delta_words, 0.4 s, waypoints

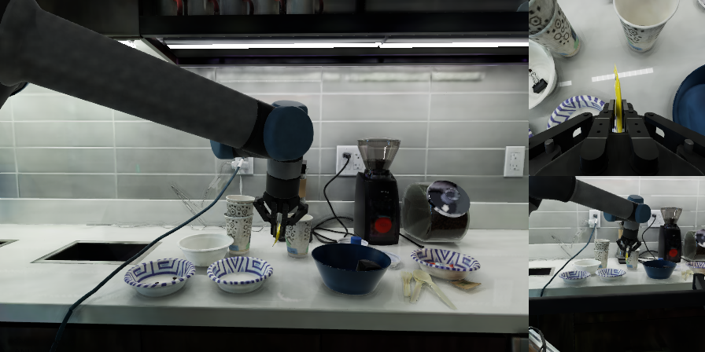R 34 202 699, -5 93 36, 98 12 -16, 8. Camera 319, 0 10 99, 100 0 0

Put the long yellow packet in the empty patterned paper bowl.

R left 75 down 38 near 39 tipaway 1 ccw 7 close 8
